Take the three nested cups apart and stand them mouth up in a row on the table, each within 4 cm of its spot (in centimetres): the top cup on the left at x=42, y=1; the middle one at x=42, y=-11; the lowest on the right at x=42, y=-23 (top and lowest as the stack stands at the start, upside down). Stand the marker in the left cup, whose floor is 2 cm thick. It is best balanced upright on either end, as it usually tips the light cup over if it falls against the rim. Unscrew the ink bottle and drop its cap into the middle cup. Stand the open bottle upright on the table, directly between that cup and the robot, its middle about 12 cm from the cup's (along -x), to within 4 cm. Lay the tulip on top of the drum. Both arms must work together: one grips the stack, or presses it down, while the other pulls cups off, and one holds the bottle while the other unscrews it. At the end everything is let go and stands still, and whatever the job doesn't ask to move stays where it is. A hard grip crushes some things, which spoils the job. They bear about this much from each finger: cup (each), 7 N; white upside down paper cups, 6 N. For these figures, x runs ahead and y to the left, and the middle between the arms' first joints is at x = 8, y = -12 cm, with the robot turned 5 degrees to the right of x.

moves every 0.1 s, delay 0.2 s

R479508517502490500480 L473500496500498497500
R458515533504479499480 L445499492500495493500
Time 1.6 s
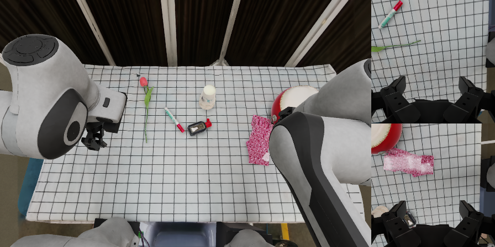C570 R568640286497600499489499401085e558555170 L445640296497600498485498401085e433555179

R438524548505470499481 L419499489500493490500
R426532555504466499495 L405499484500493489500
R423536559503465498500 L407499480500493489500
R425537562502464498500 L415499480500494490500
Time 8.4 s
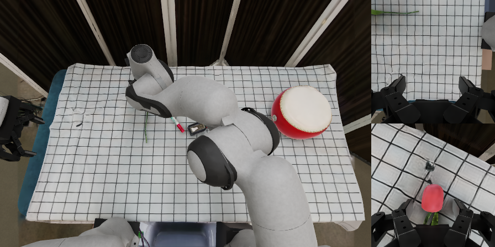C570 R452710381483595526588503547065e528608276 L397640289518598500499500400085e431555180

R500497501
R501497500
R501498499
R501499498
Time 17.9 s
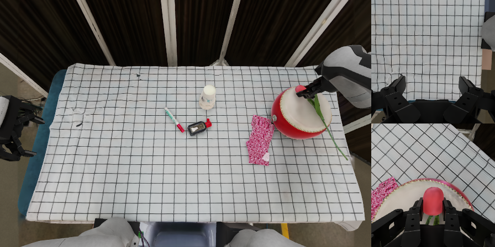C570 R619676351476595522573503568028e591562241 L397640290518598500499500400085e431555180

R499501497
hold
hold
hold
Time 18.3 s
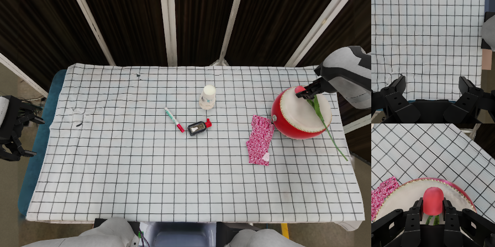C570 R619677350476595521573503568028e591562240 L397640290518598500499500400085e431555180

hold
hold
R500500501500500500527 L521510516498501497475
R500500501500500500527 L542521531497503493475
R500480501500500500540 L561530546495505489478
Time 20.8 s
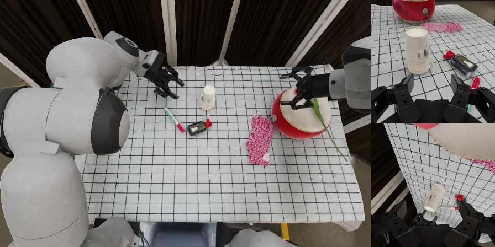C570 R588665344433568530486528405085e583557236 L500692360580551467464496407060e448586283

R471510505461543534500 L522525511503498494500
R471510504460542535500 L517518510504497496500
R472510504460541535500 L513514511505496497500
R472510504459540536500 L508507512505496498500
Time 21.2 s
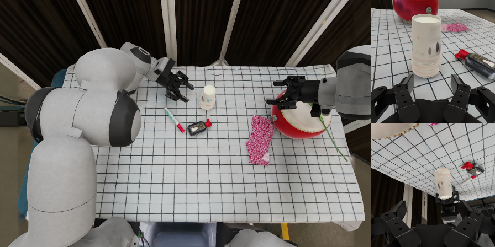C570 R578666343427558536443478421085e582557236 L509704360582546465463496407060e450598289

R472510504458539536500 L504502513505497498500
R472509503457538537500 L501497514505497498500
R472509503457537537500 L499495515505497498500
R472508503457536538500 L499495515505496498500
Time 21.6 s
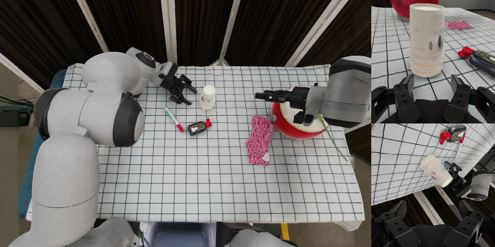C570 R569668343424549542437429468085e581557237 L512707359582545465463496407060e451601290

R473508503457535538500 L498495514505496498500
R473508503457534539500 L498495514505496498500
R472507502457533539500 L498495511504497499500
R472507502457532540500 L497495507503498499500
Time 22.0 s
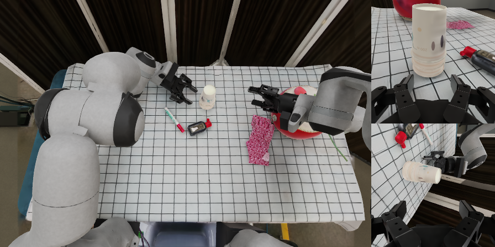C570 R561670342423540549468409526085e580557238 L512707361583545467464498407060e450601290

R471507502457531541500 L497496504
R472507502457531541500 L498496501
R472507502457530542500 L499497499
R473509502458528541500 L501497498
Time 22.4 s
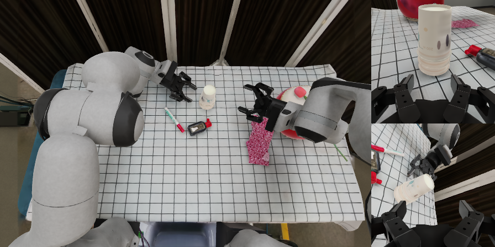C570 R552672342424532557520428567085e579557238 L511706363584546470466501406060e450601290

R473511502460527541500 L501497498
R474518507469522538500 L501498498
R475525511478518535500 L500499498
R476536518492511530500 L499500497
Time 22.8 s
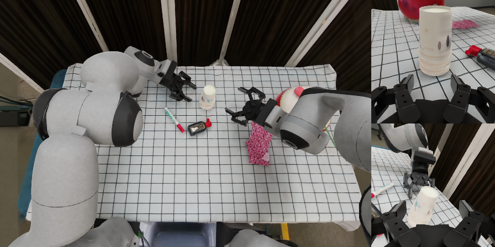C570 R545673341428527563557471577085e578557240 L512706363584545470466501406060e450601290

R477547524503507528500 L499500497
R482552529509505523500 L499500497
R488555533512505519500 L499500498
R495548533510505513500
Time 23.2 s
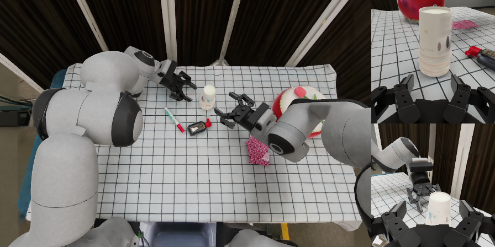C570 R536678341427513567567498574085e582563247 L512706363584545470466501406060e450600290

R499538529509505509500
R501525523506504505500
R502514518505502502500
R502508514503502500500
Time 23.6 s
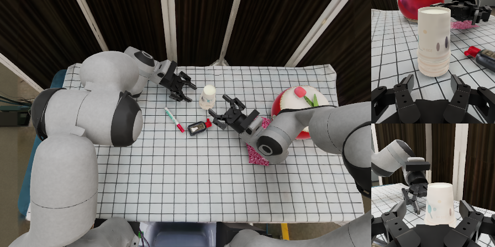C570 R533689346428498570570502572085e592579260 L511706363584545470466501406060e450600290

R502506512503501499500
R501506510503501499500
R501507509
R500507508
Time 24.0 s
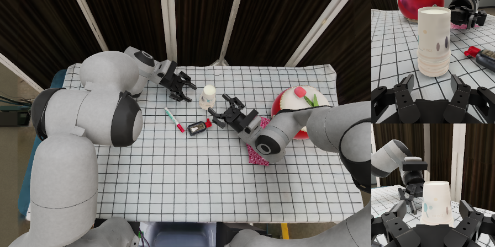C570 R534690348429496570570502571085e594582263 L511706363584545470466501406060e450600290

R499508505
R499508503
R499505501
hold
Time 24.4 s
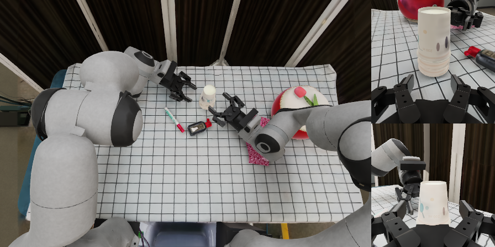C570 R534691350429495570571500571085e594584263 L511706363584545470466501406060e450600290

hold
R501496500
R501496500
R501497499
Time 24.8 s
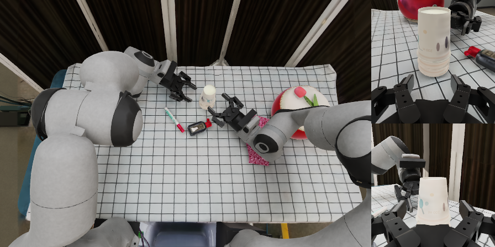C570 R534692350430494571571500571085e595585265 L512706363584545470466501406060e450600290

R500497499
R500497498
R494496505 L507502497
R488495511 L514503494
R482494518 L521505491
R478495523 L524506488
R479498525 L523506488
R480500524497502500500 L521504490
R484502522497502501500 L517502492
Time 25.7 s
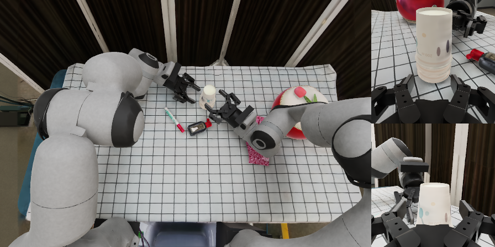C570 R528689354428493569569498572085e592585266 L517707360584545469465501406060e451600290

R487504519497502501500 L514501495
R492505516497502501500 L510501497
R495507513496503501500 L506502498
R498508510496503502500 L504501499
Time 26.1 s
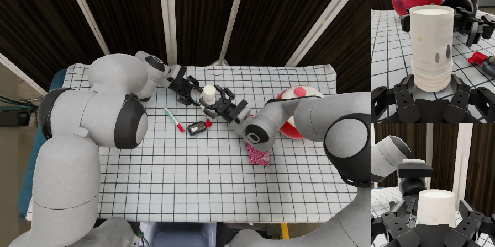C570 R524688358427493569569497573085e590585267 L521708358583546469464501407060e453600289

R499508508496503502500 L503501499
R499507507497503502500 L503500500
R500507507497503502500 L503500500
R500507507497503502500 L503500500
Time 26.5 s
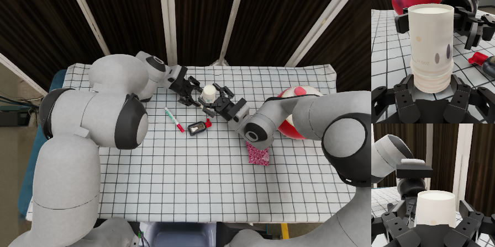C570 R523688359428494569569497573085e589585267 L522708358583546469464501407060e453600289

R499506506497502501500 L503500500
R499504504 L503500499
R500502503 L502501499
hold
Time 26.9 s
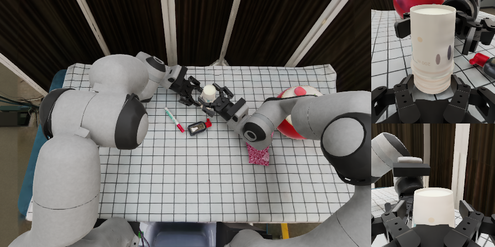C570 R523690361429495570570500571085e589586268 L522708358584545470465501406060e453600289

hold
hold
hold
hold
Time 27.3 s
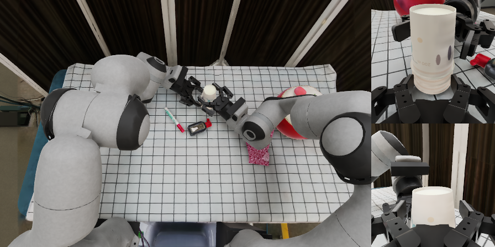C570 R523690362429495571571501571085e589587268 L523708358584545470466501406060e454600289

hold
R500499499501500500471
R500499498501500500471
R500499499501500500472
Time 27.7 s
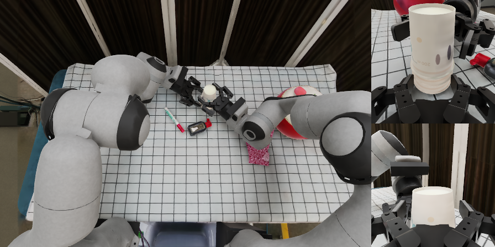C570 R523690362429495571571501571084e589587268 L523708358584546470466501406060e454599289

R500499499501500500487
hold
hold
hold
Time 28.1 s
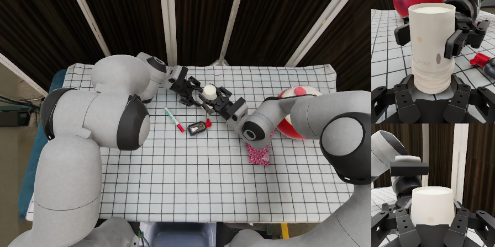C570 R523690362429495571571501571056e589587268 L523708358584546470466501406060e454599289

hold
hold
hold
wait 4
R501501498
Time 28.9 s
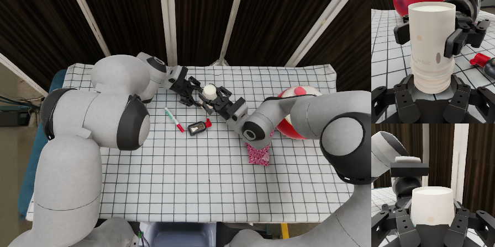C570 R523690362429494571571500571056e589587268 L523708358584546470466501406060e454599289

R501492498
R501483498
R501467498
R501452498
R502437496
R504428493
R520439474496500498500
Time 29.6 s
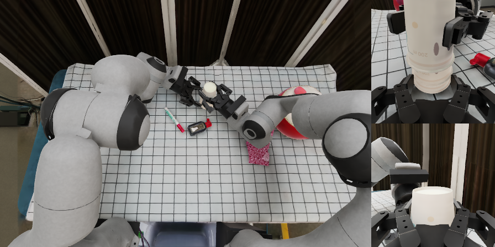C570 R523684363430492571571499571056e589584266 L523708358584546470466501406060e454599289

R534454457496500497500
R530475445502499488500
R518489438509498480500
R488499441520494467500 L495498502
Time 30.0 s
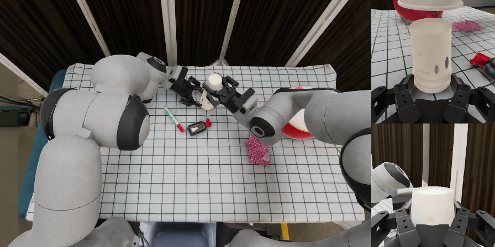C570 R527668359430492570571497571056e585571256 L523708358584546470466501406060e454599289

R463504447529491457500 L490497504
R446505453535488452500 L485496505
R439506457538486449500 L482494507
R438506460540485449500 L485494505499501499495
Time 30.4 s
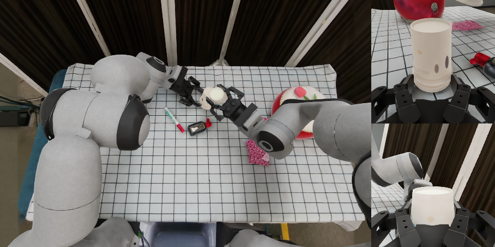C570 R525669344426499568563461568056e581564249 L522708358584546470466501406060e454599289

R442506462542485450500 L490494502499502499495
R444506462544484452500 L495495499
R446506462545483453500 L497496498
R447506463547481455500 L498497498
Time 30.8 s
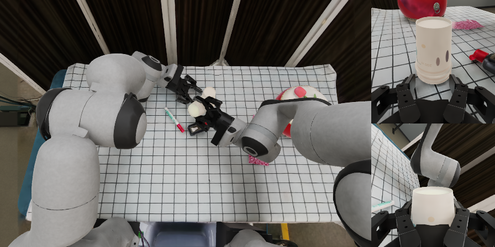C570 R506673333419510558522414546056e572560247 L518708360584546472468501405055e452599289

R447506463548480456500 L498497498
R447506463550479459500 L498497499
R447506463551478460500 L498498500
R447506463551476462500 L498500501
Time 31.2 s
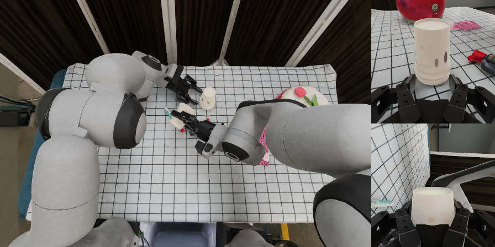C570 R486677321415521548471405490056e562558245 L518707360584545470466501406055e452599289

R447507464552475463500
R447506467553474465500
R446505470553474467500
R451510475548476471500
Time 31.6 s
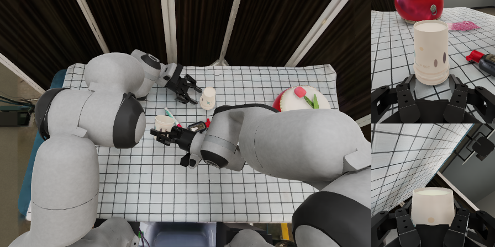C570 R470682309413528539452441435056e555558244 L517707360584545469465502406055e452599289

R455517479542478476500
R469531487529484483500
R480546496519490489500
R491556504509496493500
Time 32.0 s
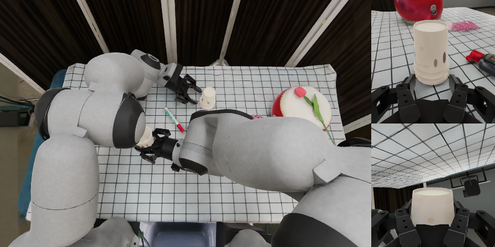C570 R456685299412533532463491408056e548560246 L517707360584545469465501406055e452599289

R496561508503500496500
R496551509
R495538509
R494524508
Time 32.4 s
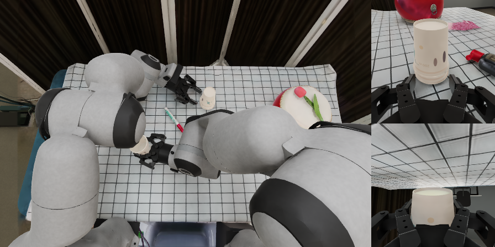C570 R455697298412536531466500406056e546565253 L517707360584545469465501406055e452600289

R494514507
R494506507
R495503506
R495501506
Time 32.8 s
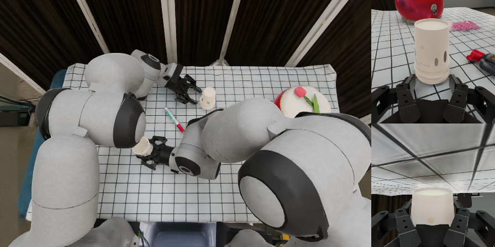C570 R455705299412536532466499406056e545572261 L517707360584545469465501406055e452600290

R496502505
R497502505
R497502505
R497502504
R497502503
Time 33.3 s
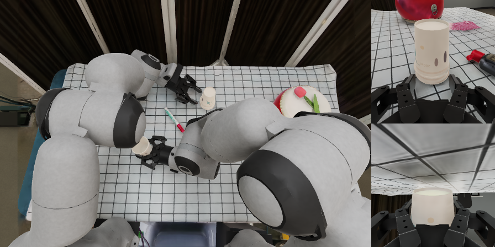C570 R455705299412536532465499406056e545572261 L518707360584545469465501406055e452600290

R498502501
R500503501
R501502500
R501502500
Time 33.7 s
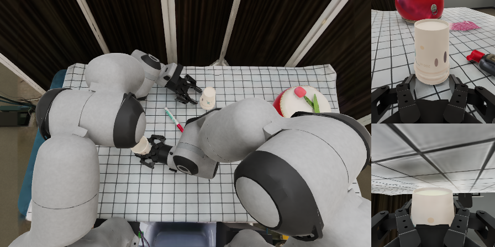C570 R454705300412536533465500406056e544573261 L518707360584545469465501406055e452600290

hold
hold
hold
hold
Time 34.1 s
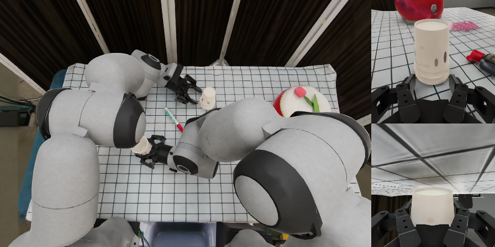C570 R454706300413536532465500406056e544573261 L518707360584545469465501406055e452600290

R500499500500499500516
R500499500500499500516
R500499500500499500515
hold
hold
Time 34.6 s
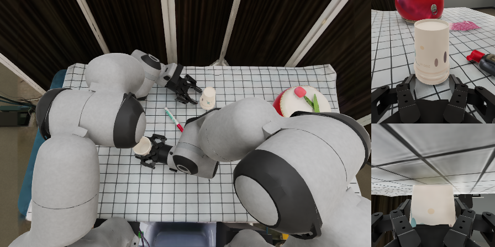C570 R454706300413536533465500406072e544573261 L518707360584545469465501406055e452600290

hold
hold
hold
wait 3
R507498498
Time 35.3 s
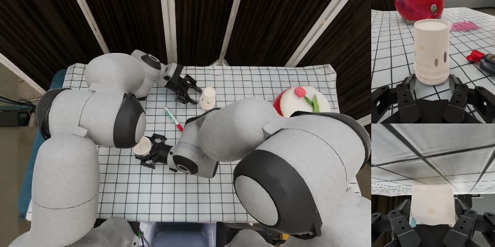C570 R454706300413536532466500406072e544573261 L518707360584545469465501406055e452600290

R514497496
R524493492
R533489489
R542481484
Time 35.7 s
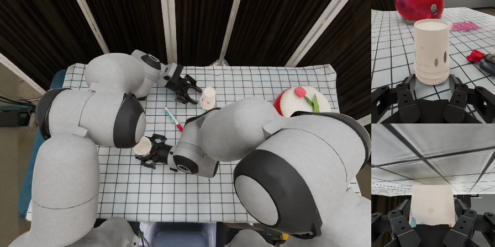C570 R454706300412537531467500406072e544573261 L518707360584545469465501406055e452600290

R548472482
R546450482
R541432482
R535414484500502502500
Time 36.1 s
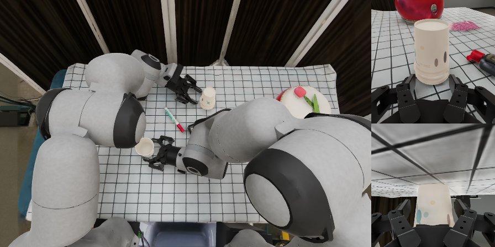C570 R463705298412537530467499406072e548569258 L518707360584545469465501406055e452600290

R531403485499503502500
R536417492488509506513
R543436498477516509513
R552464508464523515513
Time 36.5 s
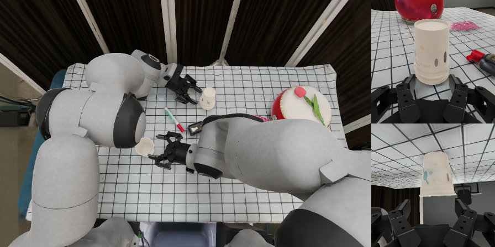C570 R472682297412535531464493407072e551555237 L518707360584545469465501406055e452600290

R557485516455528519500
R558498522451531524500
R556502526449532527500
R553502527449532530500
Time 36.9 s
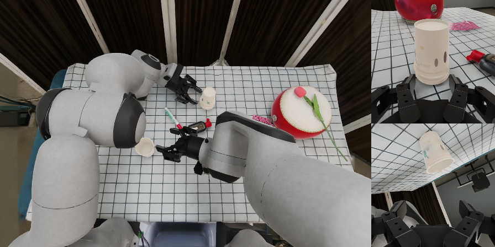C570 R483674301415537537449458425085e553549221 L518707360584545469465501406055e452600290

R550503527449531532500
R548505528450531534500
R546506530450530535500
R546507532451530536500
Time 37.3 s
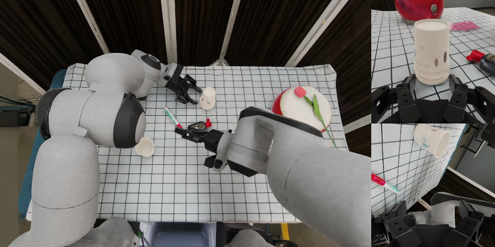C570 R501674311419536547453413486085e557550224 L518707360584545469465501406055e452600290

R545506535452530538500
R545506536453530539500
R545506536454529540500
R546506535455528542500
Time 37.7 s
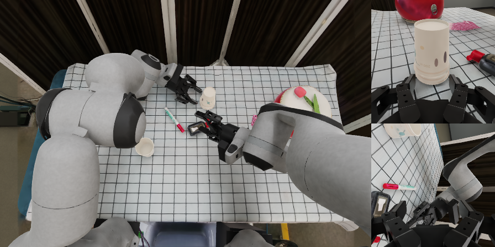C570 R516675321424534555490410543085e561551229 L518707360584545469465501406055e452600290

R546506536456528543500
R546506536457528544500
R545507536459527544500
R535513534467522542500
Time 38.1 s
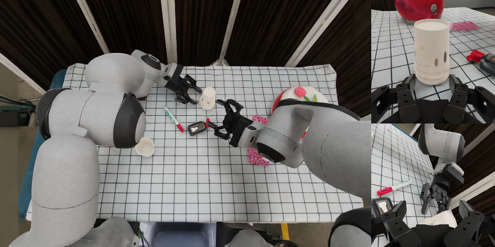C570 R530676331428532562539445574085e566554235 L518707360584545469465501406055e452600290

R527519534474519540500
R510532532488512535500
R498544531498508530500
R490548530506505524500
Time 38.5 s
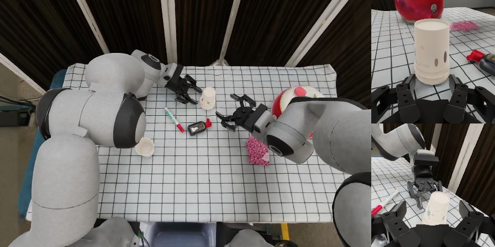C570 R539678339430526567566486574085e571558243 L518707360584545469465501406055e452600290

R488550529510504519500
R492539525510504513500
R496527522509505509500
R501511517507505505500
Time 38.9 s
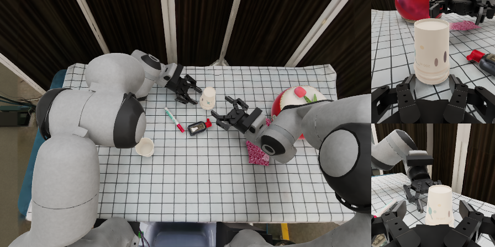C570 R535692345427507568568502573085e580573261 L518707360584545469465501406055e452600290

R504499514505504503500
R505492510504504501500
R505490508504504501500
R504491506504504501500
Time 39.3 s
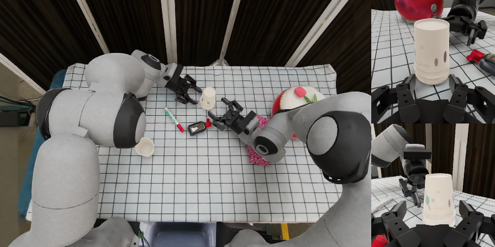C570 R534698347427503569569502573085e582582268 L518707360584545469465501406055e452600290

R504491505503504501500
R503493504503504501500
R502495502502503501500
R501496500
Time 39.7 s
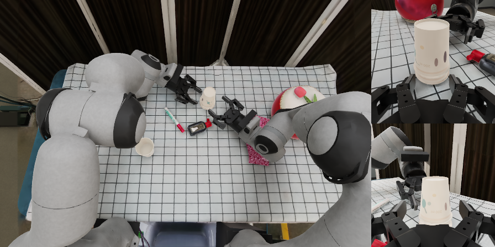C570 R535696349429501570570501571085e583582268 L518707360584545469465501406055e452600290

R500498498
R500500497
R499500497
R499500497
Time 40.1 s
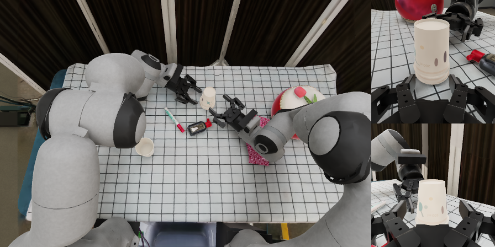C570 R535695350430499571571500570085e583582267 L518707360584545469465501406055e452600290

R499500498
hold
hold
hold
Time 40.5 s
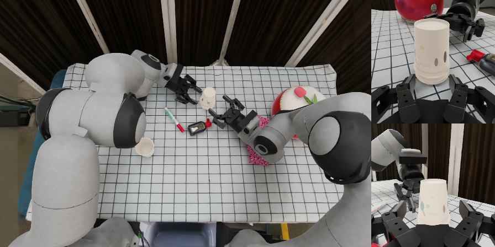C570 R535695349430499572572501570085e583582267 L518707360584545469465501406055e452600290

hold
R492499510
R483499519
R475499527
R470502533
R472505532499498498500
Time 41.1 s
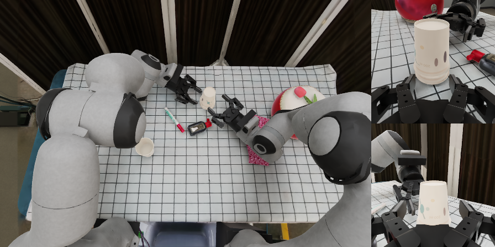C570 R533694352431498573573501569085e582582268 L518707360584545469465501406055e452600290

R474508530499498498500
R481511524498498499500
R486513519
R491514514
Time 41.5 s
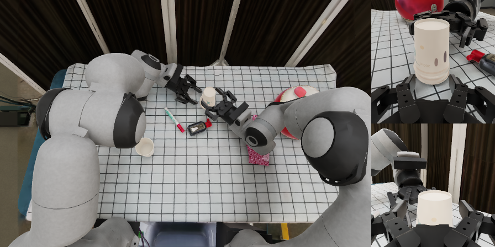C570 R526692358431498572572499569085e579582269 L518707360584545469465501406055e452600290

R494513512
R495512510
R495511509
R494511509
